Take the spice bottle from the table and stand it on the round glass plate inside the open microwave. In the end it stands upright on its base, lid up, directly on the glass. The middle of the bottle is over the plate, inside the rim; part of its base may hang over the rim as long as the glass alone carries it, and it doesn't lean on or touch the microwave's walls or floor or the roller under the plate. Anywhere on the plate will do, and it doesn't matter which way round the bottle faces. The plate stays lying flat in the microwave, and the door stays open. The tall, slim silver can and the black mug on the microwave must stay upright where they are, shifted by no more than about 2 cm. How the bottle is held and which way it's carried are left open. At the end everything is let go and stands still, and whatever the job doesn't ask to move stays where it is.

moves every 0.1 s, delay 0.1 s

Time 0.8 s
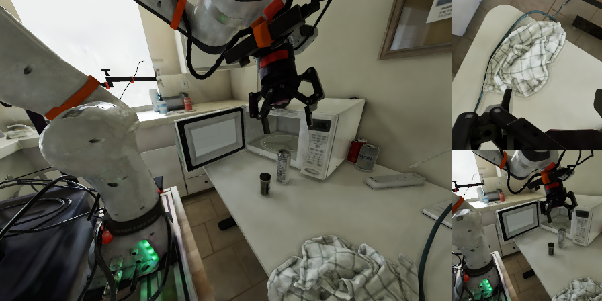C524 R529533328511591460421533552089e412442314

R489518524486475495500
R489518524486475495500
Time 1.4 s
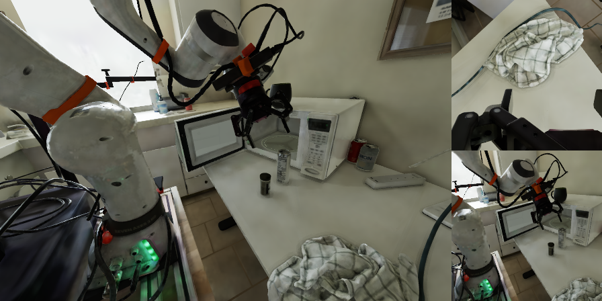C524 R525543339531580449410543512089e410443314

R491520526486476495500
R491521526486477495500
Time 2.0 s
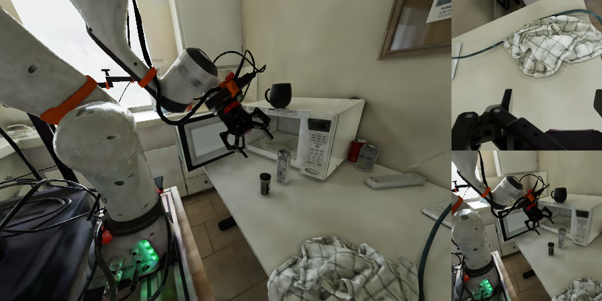C524 R521553350555565447417544467089e412442318

R493526529486477496500
R492527529487477497500e529492520
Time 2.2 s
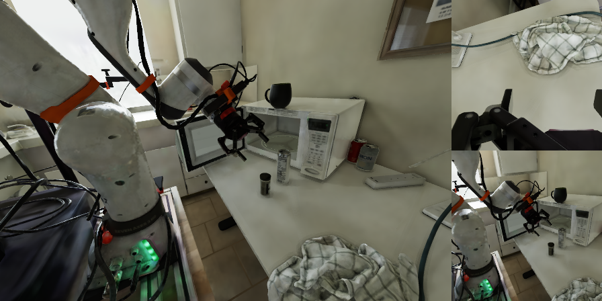C524 R520556354562559449422542454089e414441320

R492528530487477497500e532492522
R492528530487477497500
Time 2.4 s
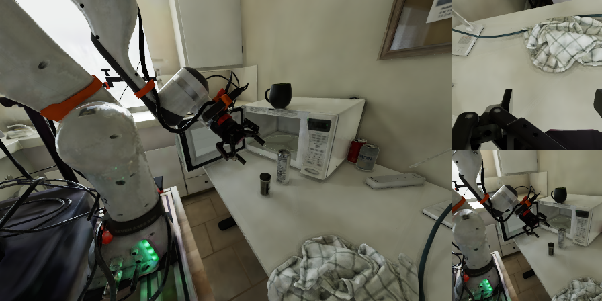C524 R519560358569555453429539442089e418440323

R493529530487477497500
R493529529486478497500
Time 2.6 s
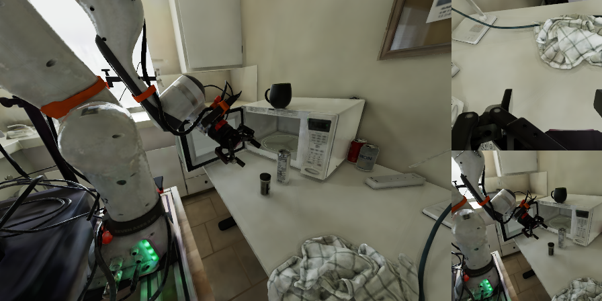C524 R518564362575551458437535431089e423439327

R494528528486478497500
R495529528486478497500
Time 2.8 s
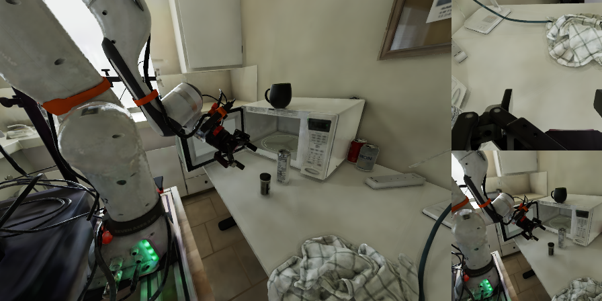C524 R517567364579548462444531424089e426439330

R496529529486478497500
R498530529487478496500
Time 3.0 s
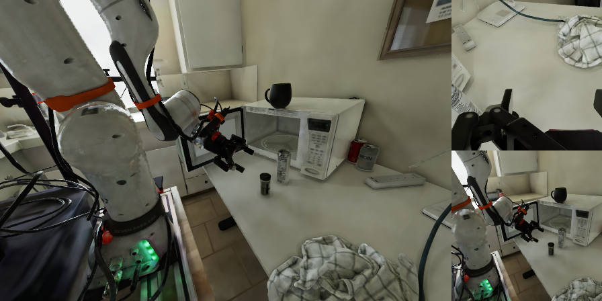C524 R516571367583545467453525415089e432439334

R498532530487478497500
R499525524492485498500
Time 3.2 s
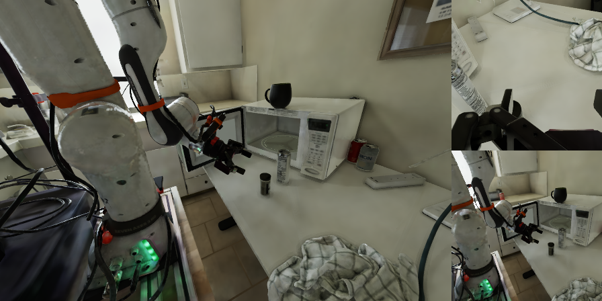C524 R516574370588541474464519409089e439439339

R500525521492486498500
R501523520493487498500
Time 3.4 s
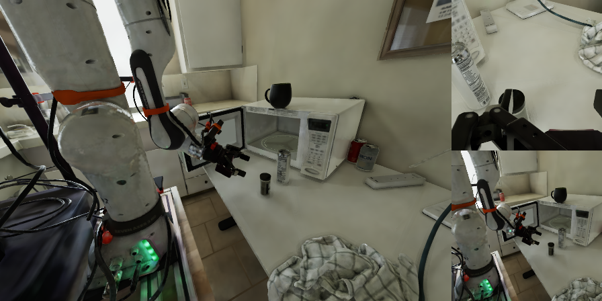C524 R516578372590539479472514405089e445441343

R502521519493486498500
R500517515496490499500
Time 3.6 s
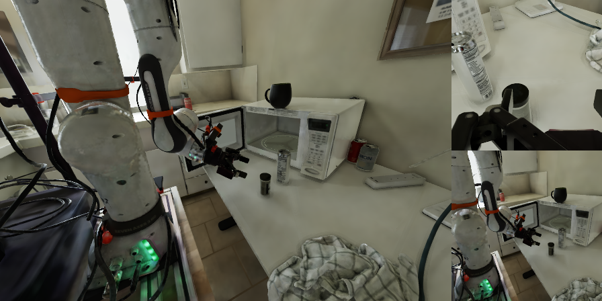C524 R516581374591537484479509403089e451442347

R502515512497492499500
R504512510497493498500
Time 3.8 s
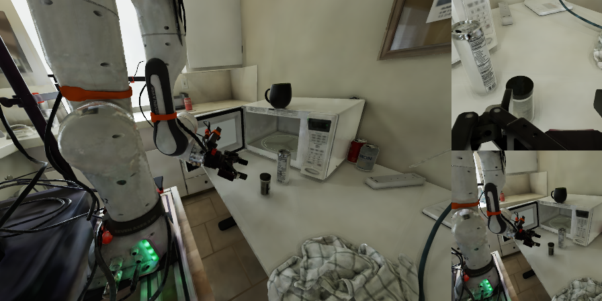C524 R516584376592537488485506401089e456444349

R506511508497493498500
R506511507497493499500
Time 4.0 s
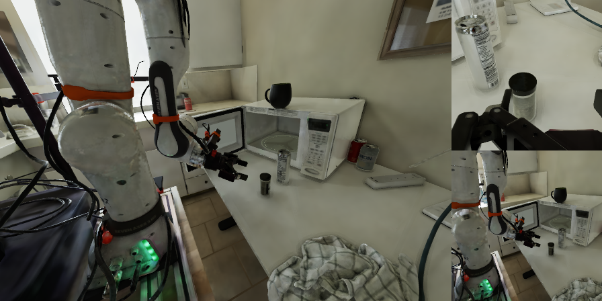C524 R516585377593536491489504401089e458446351

R505512507497494499500
R505511507497494499500
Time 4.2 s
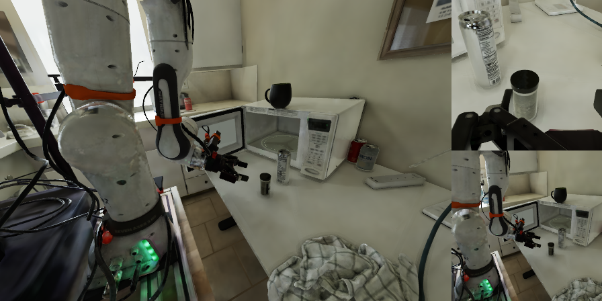C524 R517587377593536493491502400089e460447352

R505509506497494499500
R504507506498496499500
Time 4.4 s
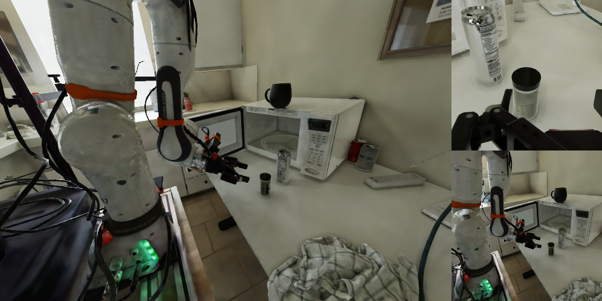C524 R517588377593535495495500400089e463448353

R504504505499497499500
R504501505
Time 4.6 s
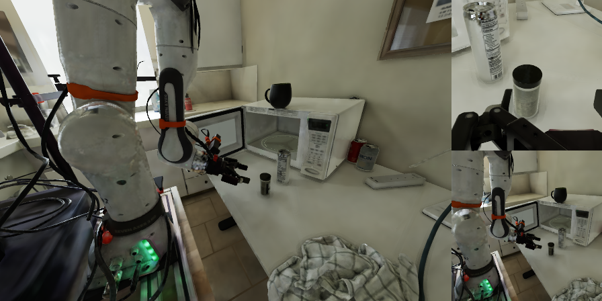C524 R517589377593535496496500400089e464449354

R504500505
R503499505
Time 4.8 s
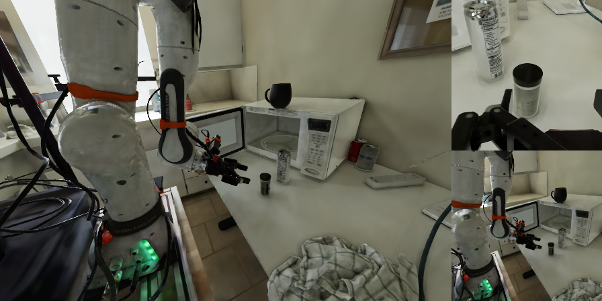C524 R517590377593535496496499400089e464449354

R503499505
R502499504
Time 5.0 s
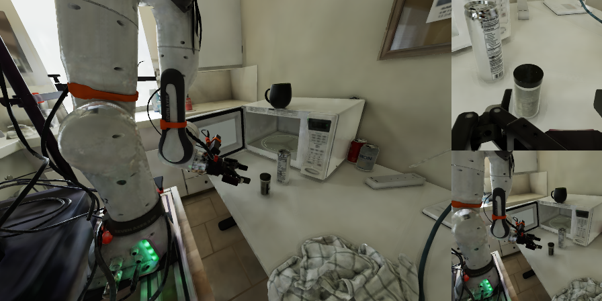C524 R518590378594535497496500400089e464449354

R501500503
hold
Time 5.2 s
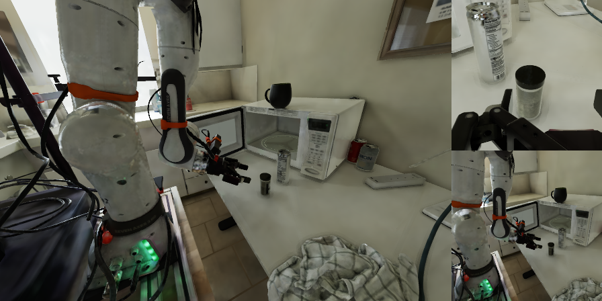C524 R518589378594535497497500400089e464449354

hold
hold
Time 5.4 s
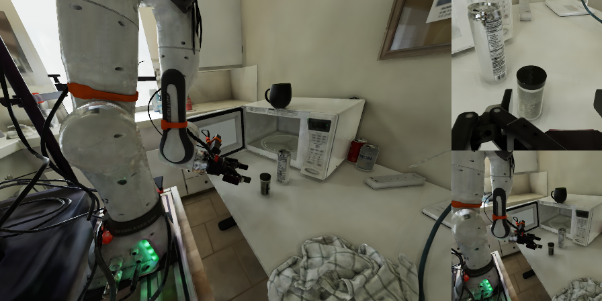C524 R518589379594534497497500400089e465449355

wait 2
R507512503
R513526507
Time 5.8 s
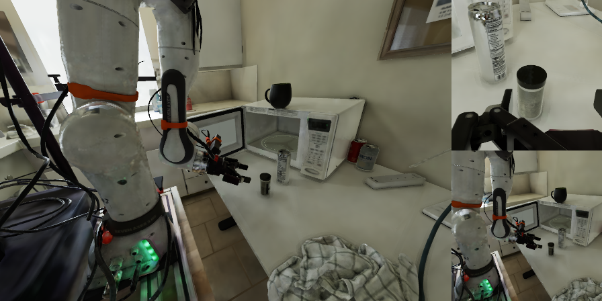C524 R518590379594534498498500400089e466450355

R516534508
R521540508
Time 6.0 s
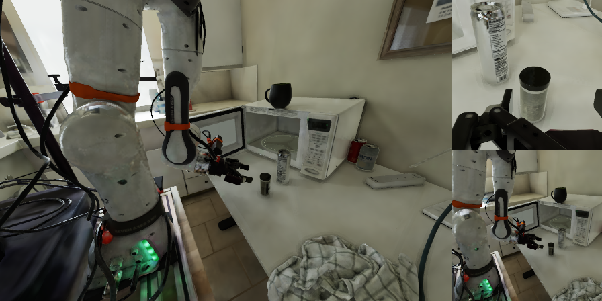C524 R520591380594533498499499400089e468452356

R523539508
R524535507
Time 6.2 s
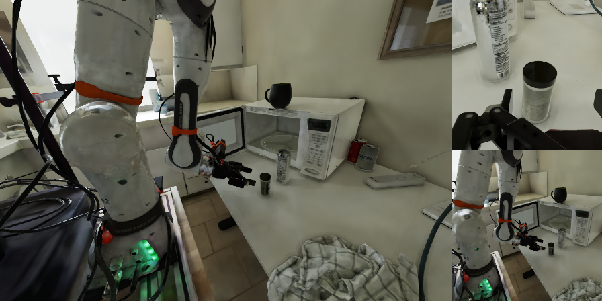C524 R523596381594534498499498400089e474456359

R520528506502502501500
R518520504
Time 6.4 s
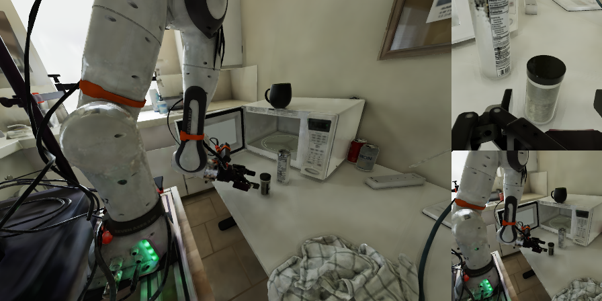C524 R528602382594534498499498400089e480461362

R516514502
R514509501
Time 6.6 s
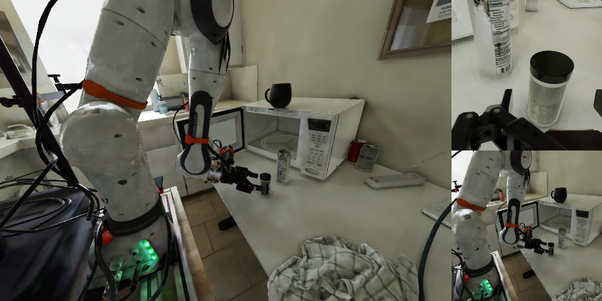C524 R530604383594534498498498400089e482463362

R512506500
R511505499
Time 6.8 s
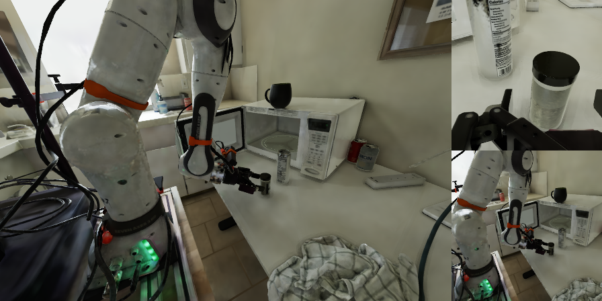C524 R533605383594533498498498400089e483465363

R509505499
R509505498
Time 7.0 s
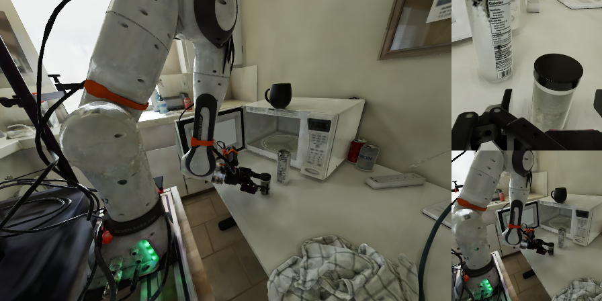C524 R534605383594533498498498400089e483465363

R509505498501502502500
R508505498501502502500
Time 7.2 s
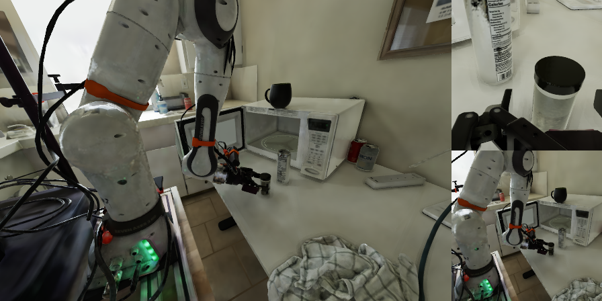C524 R535605383595532498498499400089e484465363

R505505498501501503500
R502505499501501503500
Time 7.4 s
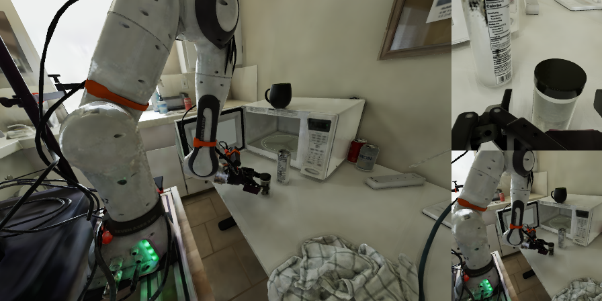C524 R537605383595532498498499400089e484466363

R501505498501501503500
R500504498501501503500
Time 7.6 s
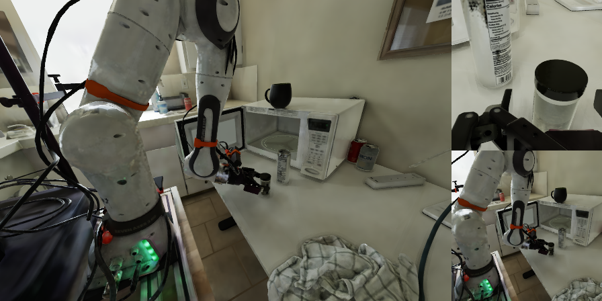C524 R537605383595532498498499400089e484466362

R500504498501501503500
R500504499501501503500
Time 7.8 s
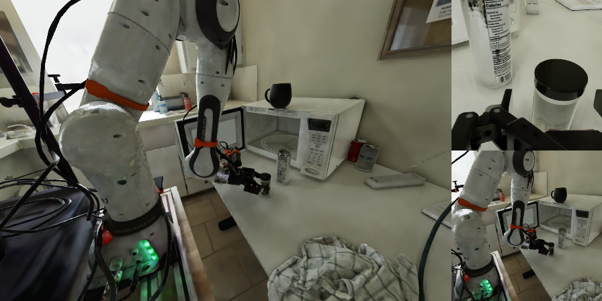C524 R537605383595532498498499400089e485466362

R499502500501501502460
R499500501500500501460
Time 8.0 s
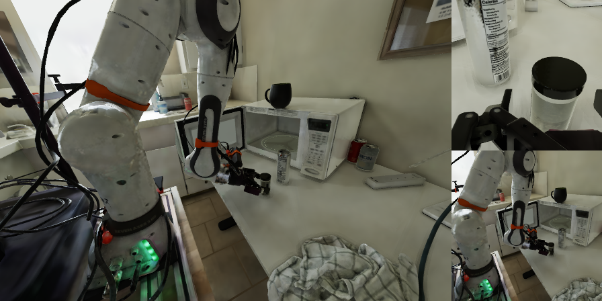C524 R537606382594534497497499400088e485466362

R498499502500500500460
R498499502500500500460
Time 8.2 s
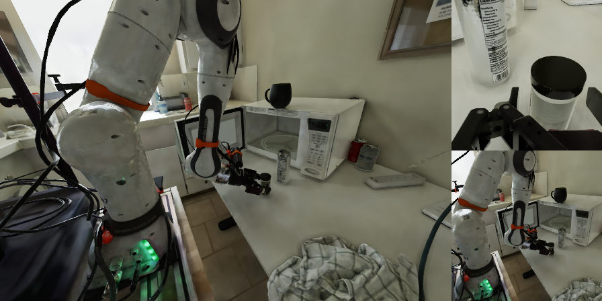C524 R537607382594534497497500400071e485466361

R499499501500500500460
R499499500500500500460
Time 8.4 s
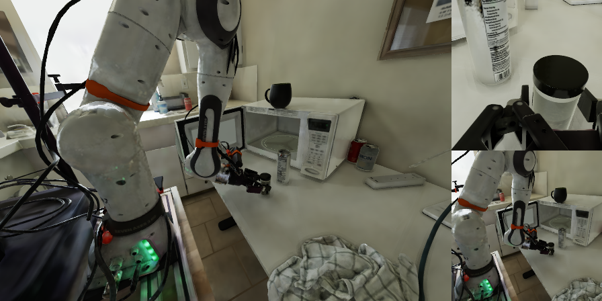C524 R537607383594535497497500400051e485466361

R500499499499500500460
R500499499499500500460
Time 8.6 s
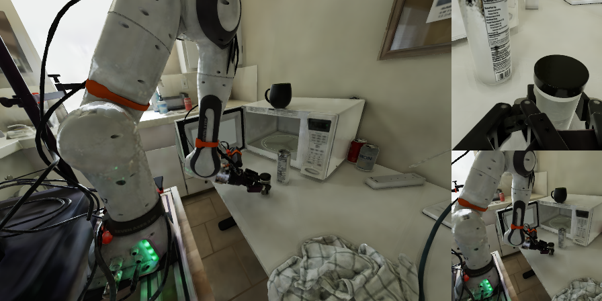C524 R537607383594535497497500400044e485466361

R500499499499500500460
R500499499500500500460
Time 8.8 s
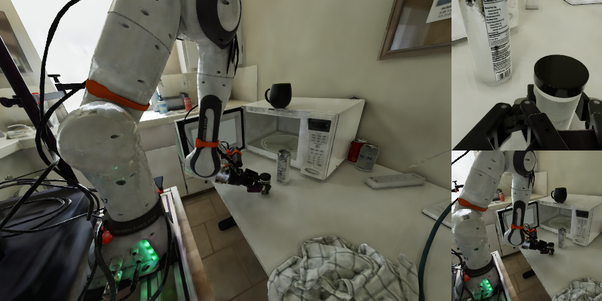C524 R537607383594535497497500400044e485466361

R500499499
R500499499
R500499499
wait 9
R496484499
R492470500
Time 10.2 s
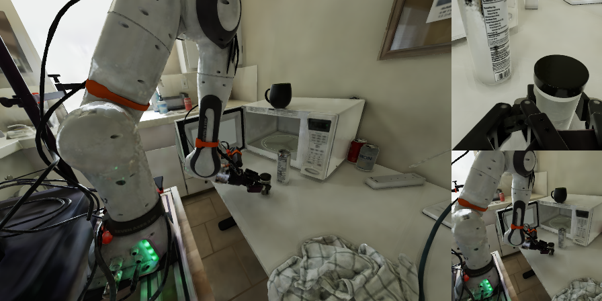C524 R537607383594535497497500400044e485465361

R487448503500496499490
R484431507500492499490
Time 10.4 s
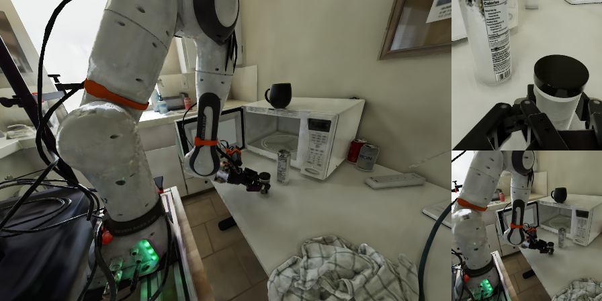C524 R535604383593536498498500400044e483463360

R487424520500489498490
R490423530500487498490
